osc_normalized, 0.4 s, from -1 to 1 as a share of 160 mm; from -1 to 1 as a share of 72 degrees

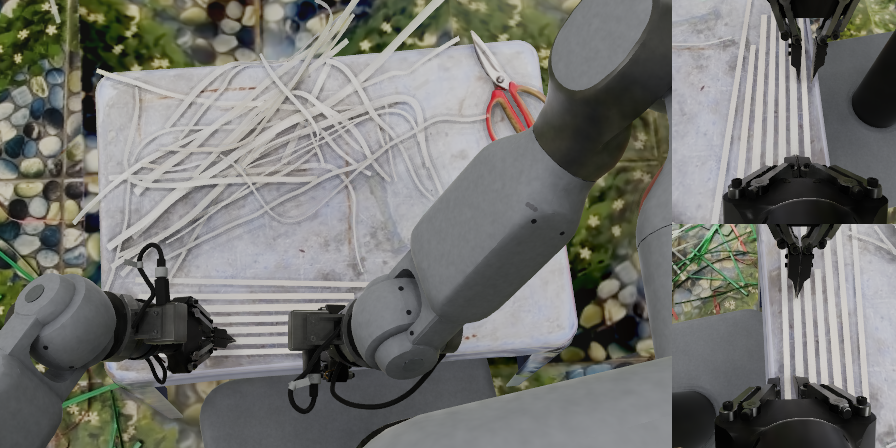R 215 37 12, 6 32 -95, 98 -19 0, 14. L 251 137 11, -9 -46 -88, -98 19 0, 0. Camera 122 24 1121, 22 -5 -97, -22 -98 0

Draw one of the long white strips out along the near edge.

[-0.007, -0.037, -0.014, 0.000, 0.000, 0.000, 0.69, -0.004, 0.007, -0.010, 0.000, 0.000, 0.000, 1.00]
